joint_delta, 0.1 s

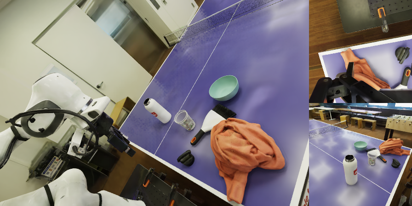R joints -13 -45 -10 -152 -15 102 -4, 252 -159 416, -12 -9 -99, 22 97 -11, 88. Camera 249 -692 718, 30 84 -45, 50 -54 -68

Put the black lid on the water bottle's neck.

R511536513452518583554500
